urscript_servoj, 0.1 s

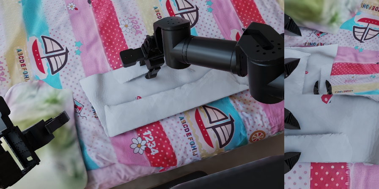R joints -64 -13 98 -48 -16 26 47, 525 -93 21, 5 17 -98, 100 3 6, 46. L joints -42 86 -68 -129 122 18 31, 384 229 221, 46 -37 -81, 1 -91 42, 45. Camera 160 54 929, 29 -10 -95, -34 -94 0
servoj([-1.1156, -0.2279, 1.7094, -0.8318, -0.2741, 0.4505, 0.8172]) # right
rq_move(129) # right
servoj([-0.7345, 1.4959, -1.1793, -2.2463, 2.1247, 0.3091, 0.5368]) # left
rq_move(135) # left

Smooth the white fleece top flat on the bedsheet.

servoj([-1.1173, -0.2342, 1.7094, -0.8426, -0.2745, 0.4551, 0.8210]) # right
rq_move(246) # right
rq_move(131) # left
